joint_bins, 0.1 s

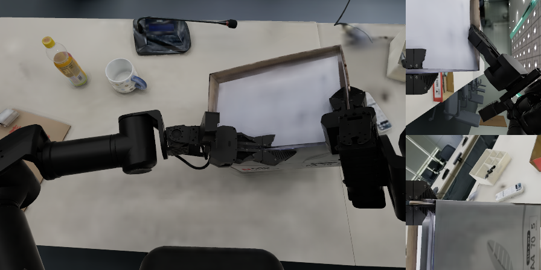R joints 35 -107 -56 -142 33 -36 95, 424 -292 334, 76 -35 -55, 3 86 -51, 5. L joints -73 42 -93 -117 66 -2 -14, 318 -177 269, -3 -100 -9, -100 3 -1, 6. Camera 149 -10 848, 33 4 -94, 2 -100 -3

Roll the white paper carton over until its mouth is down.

129 112 126 130 121 136 134 0 133 132 128 129 125 118 124 0
